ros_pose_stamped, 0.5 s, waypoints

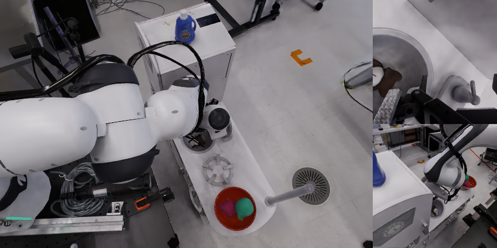R 626 193 83, 12 47 -87, 66 62 43, 83. Camera 379 -239 1046, 14 39 -91, 94 -34 0
pose: {position: {x: 0.6258, y: 0.1925, z: 0.0834}, orientation: {x: -0.359, y: -0.898, z: -0.251, w: 0.033}}
gripper: {position: 0.0831}

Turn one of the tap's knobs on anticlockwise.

pose: {position: {x: 0.6297, y: 0.1895, z: 0.0850}, orientation: {x: -0.358, y: -0.900, z: -0.248, w: 0.029}}
